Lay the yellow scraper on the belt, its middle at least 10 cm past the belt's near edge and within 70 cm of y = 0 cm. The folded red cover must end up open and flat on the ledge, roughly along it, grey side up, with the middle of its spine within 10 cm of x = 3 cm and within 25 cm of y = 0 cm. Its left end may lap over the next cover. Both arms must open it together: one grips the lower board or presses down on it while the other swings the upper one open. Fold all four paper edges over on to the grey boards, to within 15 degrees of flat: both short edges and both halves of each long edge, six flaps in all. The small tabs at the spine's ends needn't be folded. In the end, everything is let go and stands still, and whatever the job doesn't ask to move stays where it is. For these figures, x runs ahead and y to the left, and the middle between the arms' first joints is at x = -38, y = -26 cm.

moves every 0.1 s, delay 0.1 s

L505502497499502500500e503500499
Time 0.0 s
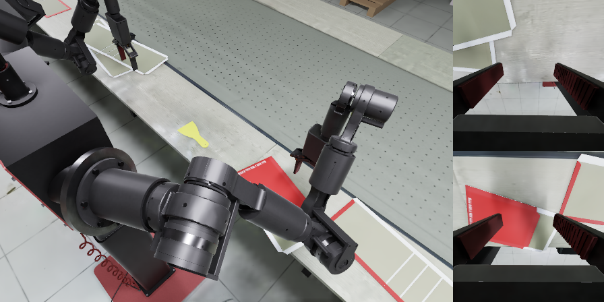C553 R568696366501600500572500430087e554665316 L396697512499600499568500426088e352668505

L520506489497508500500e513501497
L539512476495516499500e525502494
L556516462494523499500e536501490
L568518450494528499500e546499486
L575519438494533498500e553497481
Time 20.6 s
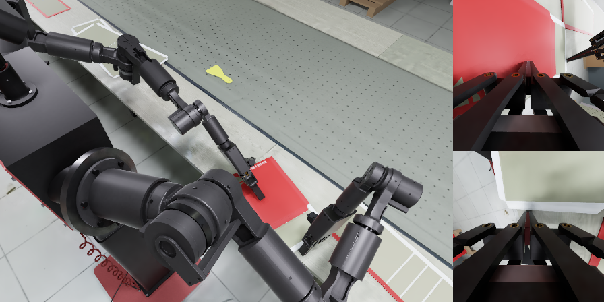C553 R562722319476596485584528547000e552661266 L533720365554574460529439426000e424635452

hold
hold
R500501500
R500502500
R500503500
R500503500
R500500500
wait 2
R500499500
R500498500
hold
R501500499 L500502500500500500490
R501500498 L500503500
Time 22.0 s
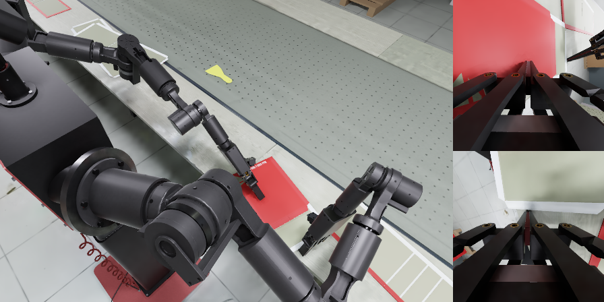C553 R562722319476596485584528547000e552661266 L533720365554574460529439426000e424635452

R500500501 L500502500
R498500503
R498500504
R498500504 Le503491501
R498500504 Le503490501
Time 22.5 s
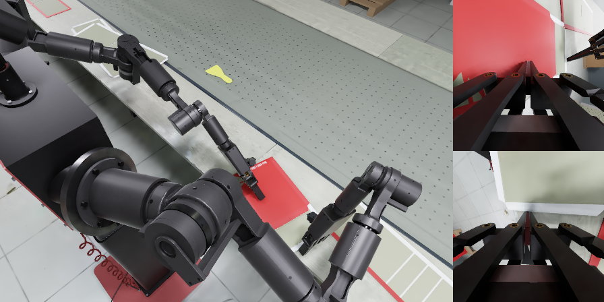C553 R562722320477596484584528546000e553661267 L534720365554574459529438427000e424634452

R498499504
R498498503
R498498503
R499497503
R499496503
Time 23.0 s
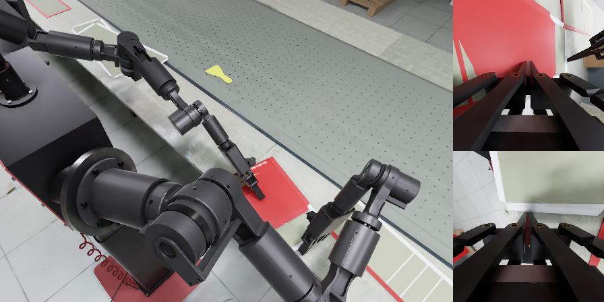C553 R562721320477596483585529545000e553661268 L534720365554574459528439426000e425632452

R498495503 Le502492500
R497495504e504495498 Le503491500
R497496505e504494498
R498497505
R500494502503500501500
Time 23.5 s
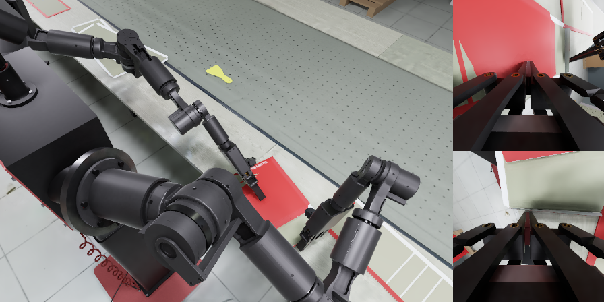C553 R560719323476596485584528546000e554660268 L534720365554574459528438427000e425630452

R500492501505500502500
R500494500503501502500
R497497501502501502500
R495498502503500501500 Le502493500
R494498503503500501500 Le502492500
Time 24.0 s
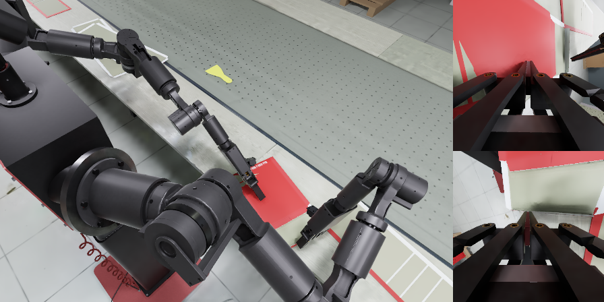C553 R559716324473596491584528547000e553661266 L534720365554573459529438427000e425630452

R494498502502501501500
R495498502502501501500e499498495
R497499501e501496494
R499500499494521499530
R500500500488543498530
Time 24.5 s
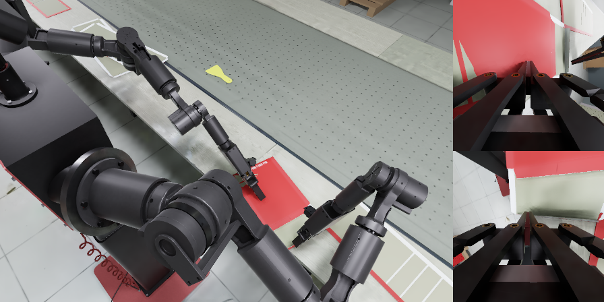C553 R557716324472596494593529524013e551663267 L534720365554573459529438427000e426628452

R500500501487546497526
R500500501487547497508
R500500502487547497500e495509510
R500500502487547497500e497507508 Le502493499
R500499500487545497500 Le502493499
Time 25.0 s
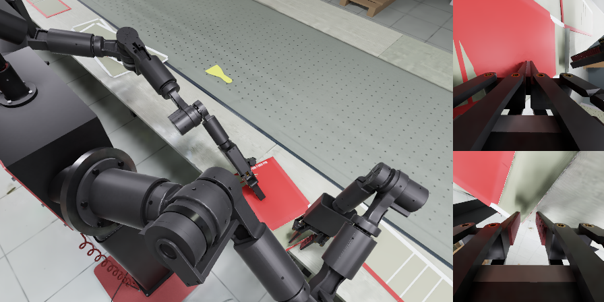C553 R557716324472596494578519440029e548669272 L534720365554573459529438427000e426628452

R499500501487546498500
R499502502493526499500
R500503501499504500500e505492490
R500503500e508487483
R500503498 L499502501
